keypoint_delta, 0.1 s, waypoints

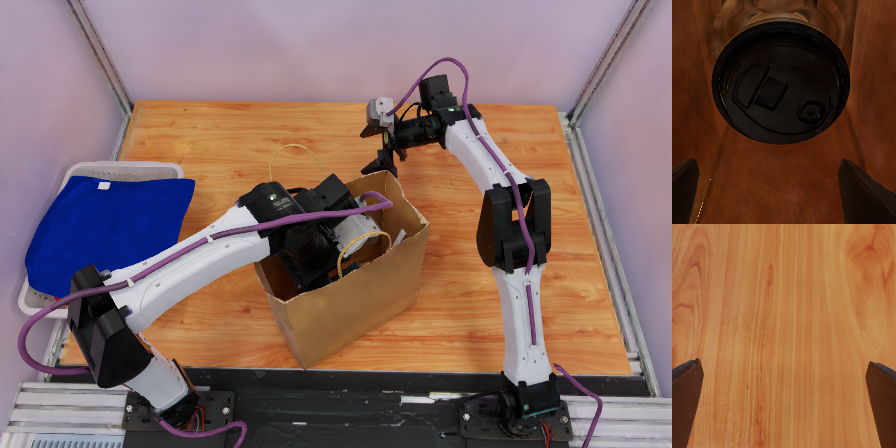R 62 828 677, -91 41 9, -1 -23 97, 85. L -44 778 347, 25 96 11, 51 -3 -86, 70. Camera 959, 0 86 51, 100 0 0

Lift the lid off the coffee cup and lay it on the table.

R501500498500499497500497505 L505530495505500491495500509
